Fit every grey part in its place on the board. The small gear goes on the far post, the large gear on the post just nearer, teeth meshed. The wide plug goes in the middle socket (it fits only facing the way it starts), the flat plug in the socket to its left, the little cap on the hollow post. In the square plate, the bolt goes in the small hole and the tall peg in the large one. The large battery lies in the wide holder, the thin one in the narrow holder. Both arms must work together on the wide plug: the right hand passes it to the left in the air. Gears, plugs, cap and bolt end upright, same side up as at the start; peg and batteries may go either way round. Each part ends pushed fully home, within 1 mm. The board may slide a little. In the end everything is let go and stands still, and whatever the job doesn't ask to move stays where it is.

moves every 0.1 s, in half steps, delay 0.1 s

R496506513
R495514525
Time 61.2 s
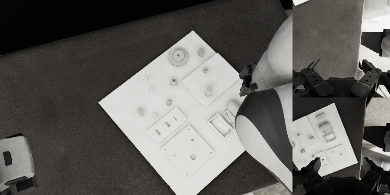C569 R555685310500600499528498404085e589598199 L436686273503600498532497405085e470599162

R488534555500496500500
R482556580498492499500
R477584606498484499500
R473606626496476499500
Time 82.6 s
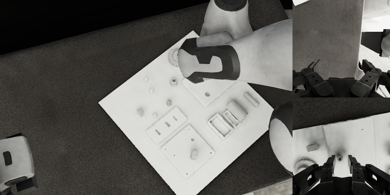C569 R545750367500600499549499413027e564611283 L436686273503600498532497405085e470599162

R496510505
R497506503
hold
R499498504
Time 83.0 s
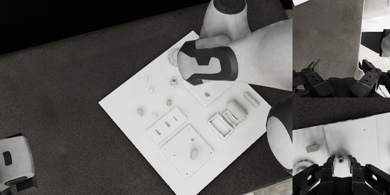C569 R544752368500600500549500413027e564611284 L436686273503600498532497405085e470599162

R499496504
R501496502
R501496502
hold
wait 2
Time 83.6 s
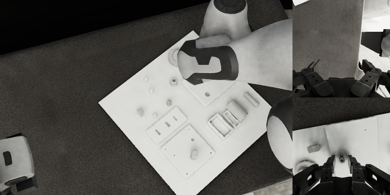C569 R544752368500600500549500413027e564611284 L436686273503600498532497405085e470599162

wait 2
R501500498498500499473
R501500498498500499473
R501500498498500499476
R501500498498500499486
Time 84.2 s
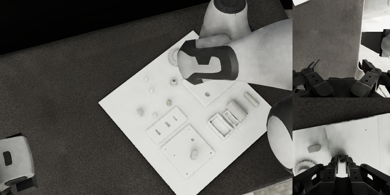C569 R544752368500600500549500413012e564611284 L436686273503600498532497405085e470599162

R501500498500500500488
R501500498500500500488
R501500498500500500488
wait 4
R501492498
R501482498
R501476498
R501472498
R501470498
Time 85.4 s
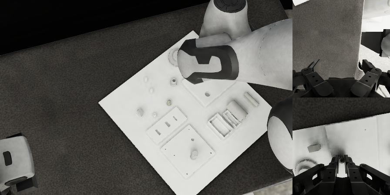C569 R544751368500600500549500413012e564611283 L436686273503600498532497405085e470599162

R501472498
R501478498
R501484498
R501488498
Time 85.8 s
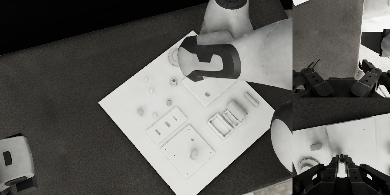C569 R544748368499600500549500413012e565610282 L436686273503600498532497405085e470599162

R501490498
R501492496
R501494496
R501496496
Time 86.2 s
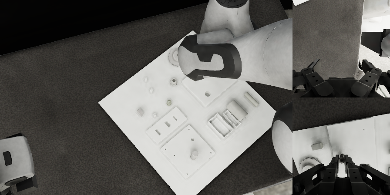C569 R544747369499600500549500413012e565609282 L436686273503600498532497405085e470599162

R502500494
R502500494
R502502494
hold
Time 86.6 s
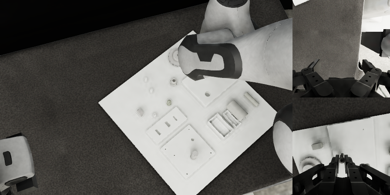C569 R544747368499600500549500413012e565609281 L436686273503600498532497405085e470599162

hold
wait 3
R500492494
R498484487499500498490
R490482455495500496490
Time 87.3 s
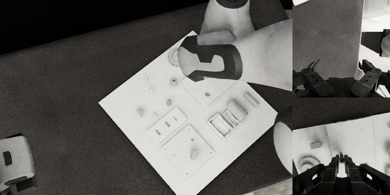C569 R544747367499600500549500413012e565608280 L436686273503600498532497405085e470599162

R482482426492500493490
R473486386486502492490
R467488357484504489490
R466490340483504489490
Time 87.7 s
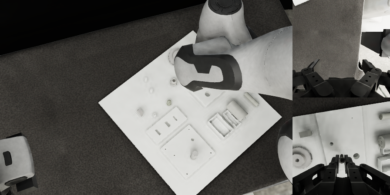C569 R540745354503600494550493414012e564605274 L436686273503600498532497405085e470599162

R466492333483504489490
R470494349484504489490
R473496365486504490490
R481498394490504493490
